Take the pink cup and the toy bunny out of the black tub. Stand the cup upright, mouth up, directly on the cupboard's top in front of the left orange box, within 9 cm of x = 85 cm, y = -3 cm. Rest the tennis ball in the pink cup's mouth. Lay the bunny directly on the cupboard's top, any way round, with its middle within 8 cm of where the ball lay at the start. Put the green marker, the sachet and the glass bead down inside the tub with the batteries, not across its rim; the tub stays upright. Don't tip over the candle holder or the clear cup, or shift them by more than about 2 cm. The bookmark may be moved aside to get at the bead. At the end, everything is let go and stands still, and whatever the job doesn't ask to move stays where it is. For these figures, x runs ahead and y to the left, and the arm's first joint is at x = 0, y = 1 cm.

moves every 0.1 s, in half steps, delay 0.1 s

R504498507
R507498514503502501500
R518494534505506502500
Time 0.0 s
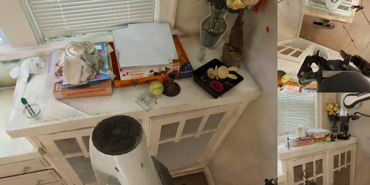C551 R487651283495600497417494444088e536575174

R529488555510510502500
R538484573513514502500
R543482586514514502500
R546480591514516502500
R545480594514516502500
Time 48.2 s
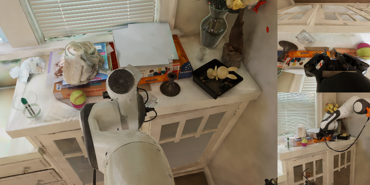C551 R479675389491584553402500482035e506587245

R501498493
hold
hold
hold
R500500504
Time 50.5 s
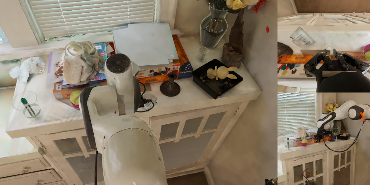C551 R478684396493592539402500482035e503598256

R496520518
R497514515
R496510514
R497506511
R497508511
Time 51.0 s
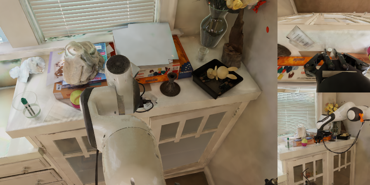C551 R478686397493592539402500482035e503600258

R497512508
R497512508
R497510508
R497508508
R497506508
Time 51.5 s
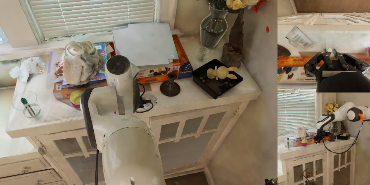C551 R478687397493592539402500482035e503601258

R497506508498500501465
R497506508498500501465
R498504505498500501468
R501504502497500499477
R501504497497500499482
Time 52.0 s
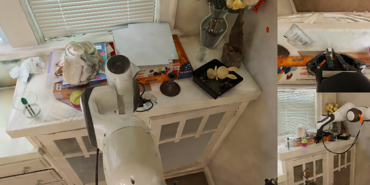C551 R477687399493592539402500482018e503602259

R499504494497500499482
R501504493497500499482
R501504493
R501504493
R502504495
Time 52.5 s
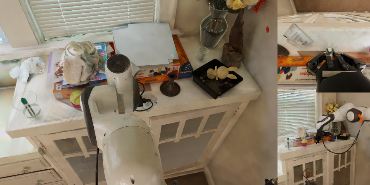C551 R477687399493592539402500482018e503602259

R502504495
R501498493
R502490490
R502476483
R504460478
R505440470
R506420465
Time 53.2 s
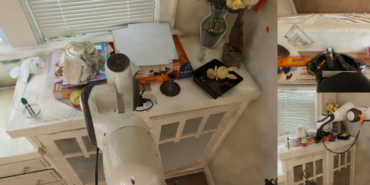C551 R477687398493593537402500482018e503602259

R507416462
R511422460
R513440464
R513456468
R514472475
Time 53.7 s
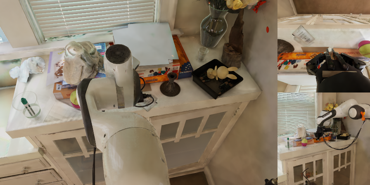C551 R477676395491592537402498482018e504597255

R512480480
R512482485
R511482487
R511480487
R511480487
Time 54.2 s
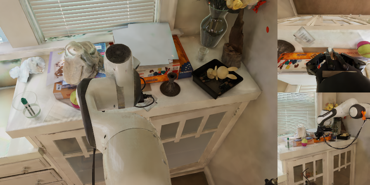C551 R477675394492593537402498482018e504595254

R510482488
R506486490
R503492496
hold
R498502505
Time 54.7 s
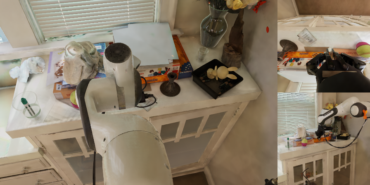C551 R479672391493593537402500481018e505593251

R497504508
R497502508
R497502508
R499502507
R499502507
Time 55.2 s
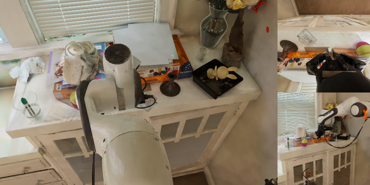C551 R479673391493592538402500482018e505593251

R498502505
R500502504
R500502504
R507500505
R515496508500502500490
R538484512502506499490
R556476516502510499490
R573466518503512501490
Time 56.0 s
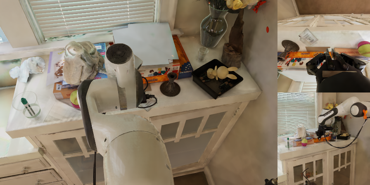C551 R481672392494592538401501484018e505593251

R582460518501512502490
R587458515501514502490
R585458512499514503490
R583462508497514504490
R582464506497514504490
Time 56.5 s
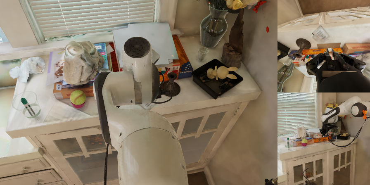C551 R498667397499591542400502493018e509592252

R583468504496514505490
R583472504496512505490
R582476505494512505490
R582478505494512505490
R581482507494512505490
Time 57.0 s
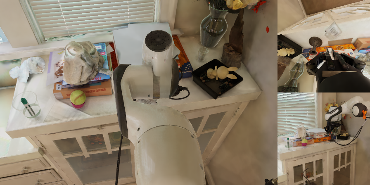C551 R516662400503590544400503502018e513592253

R581488512496512505490
R581494516497512506490
R580500519497512506490
R581502521496512505490
R584502522496512505490
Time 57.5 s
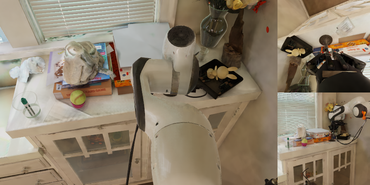C551 R533660402507590544401502512018e517594255

R582502523496512505490
R582502523497512506490
R583506524497512506490
R583510524497512506490
R583516524498512505490
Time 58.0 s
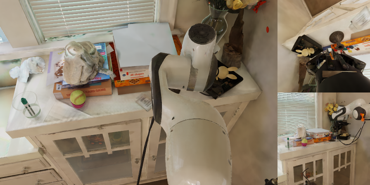C551 R551660405511589544402502521018e522598259

R581520525498512505490
R580526523498512505490
R578528524498512505490
R578532524498512505490
R578536524497512506490
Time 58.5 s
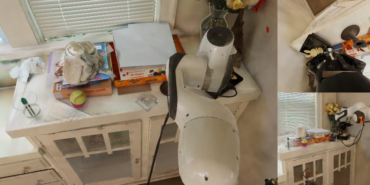C551 R568664408515589544405502530018e527605264

R572540525498514505490
R568544525499514507490
R553548524499510507490
R542550521498508505490
R524536517498504505490
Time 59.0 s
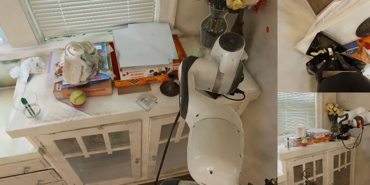C551 R582672411519588543407502538018e533614269

R515534515498502505490
R509530513499500507490
R508526511499500507490
R507526510499500507490
R505522509499500507490
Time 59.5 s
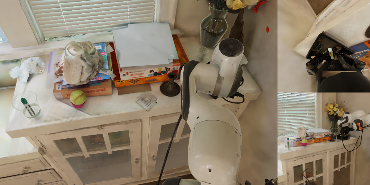C551 R585679413520589542408502539018e535620272

R502520508499500507490
R502516508499500507490
R502516508501500506490
R501516506501500506490
R501514506502498508490
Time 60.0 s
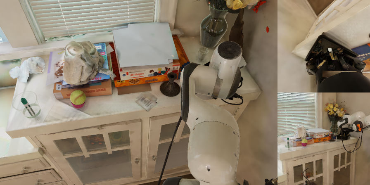C551 R585683414520589541408503539018e535623273

R502510508502498508490
R502508508502498508490
R502504508503498505490
R500502509503498505490
R500502509503498505490
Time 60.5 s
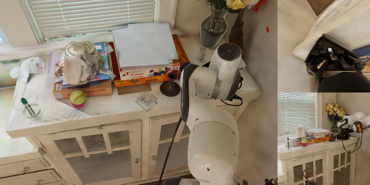C551 R585685414520589541408502540018e536624273

R500500509503498505490
R500500509503498505514
R501500506501498506511
R502502504500498504511
hold
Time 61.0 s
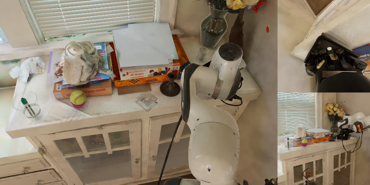C551 R586685415518589542408500540027e536625273

R496502497
R494500497
R493500495
R495500496
R500500496
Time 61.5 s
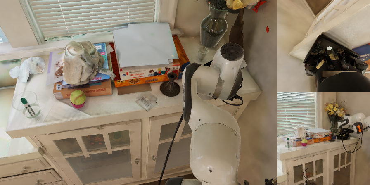C551 R585685415517589542408499539029e537626274

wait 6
R500492496
R500482496
R497458490
R495436487
R483416477500496500500
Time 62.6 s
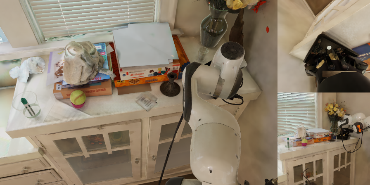C551 R585683415517589542408499539029e537625273

R470406468498492501500
R445426456497480499506
R425452447496470500506
R408478442494464501509
R401492441496462500500
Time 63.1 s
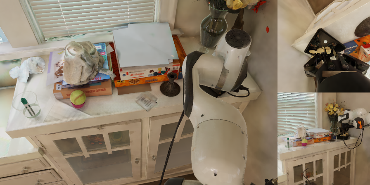C551 R579669412513589544404500529035e535615269

R400496442498462501509
R401498441500462500500
R401496441500462500508
R403492440500460500500
R404490442500460500508
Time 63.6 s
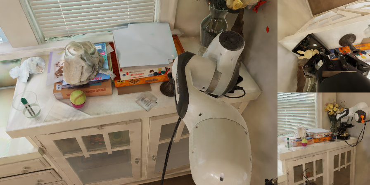C551 R562668406502591542400500504046e530603262

R406490441502460499500
R407492443502462499508
R407492443504462498505
R406494446504462498508
R407496447504462498500
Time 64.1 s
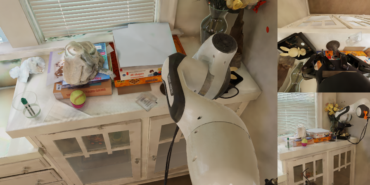C551 R546667398490591540402499478058e528595256

R406500450504462498507
R407502452502462499500
R408506454502460499508
R411510456501462497505
R435508462501472497500
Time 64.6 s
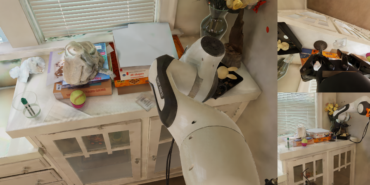C551 R529667393481591537411500454068e526590251

R443508464499476498500
R448508466499478498500
R449508468499478498500
R457506470500484500500
R463506472498486501506
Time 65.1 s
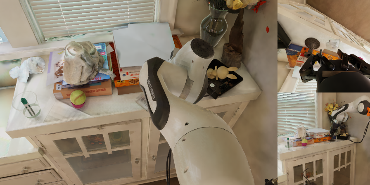C551 R519669390476591533420500440071e525590250

R468504474498488501506
R471504475499490498505
R472504476499490498500
R474504477499490498500
R474504477499492498500
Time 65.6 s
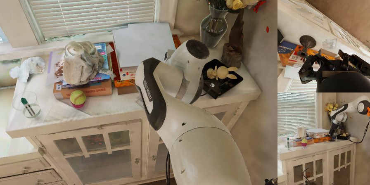C551 R514670388473591531424500435077e524590250

R477504478499492498500
R481504481
R486502482
R491502482
R493502483
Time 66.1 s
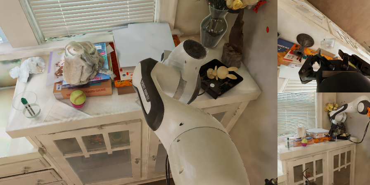C551 R511671388472591530427500432077e524590250

R493502483
R493500483
R494500485
R496498488
R498496492
hold
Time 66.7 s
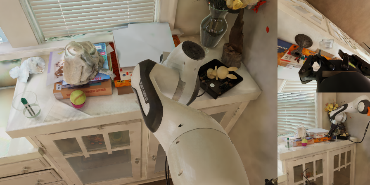C551 R510671386472592529427499431077e523589249

hold
R503502505
R504502507
R504502507
R504502507
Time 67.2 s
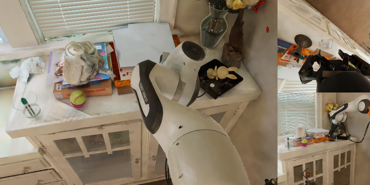C551 R510671385472592528427499431077e523588248

R504502507
R503502505
R500502504
R500504504
R500504504
R499510507
R498518510
R493536517
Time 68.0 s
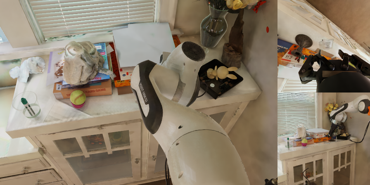C551 R510671385472592529427500431077e523588249

R490550523
R484560526
R484562529
R484556529
R484548529
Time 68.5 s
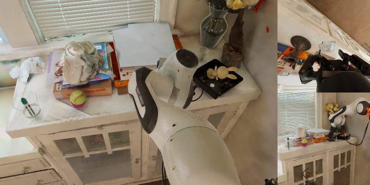C551 R508680387473592529427500432077e523591252

R485538528
R485530528
R487524527
R488520524
R491514521
